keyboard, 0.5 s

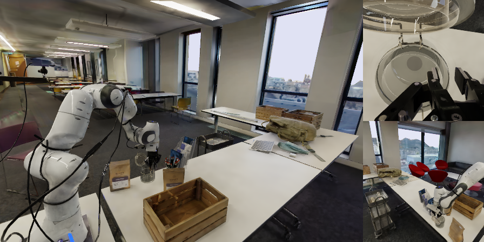R -182 646 1120, -1 100 2, 69 -1 72, 30. Camera 717, 1 26 97, 100 -3 0

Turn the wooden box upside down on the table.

> r72 s1 z57
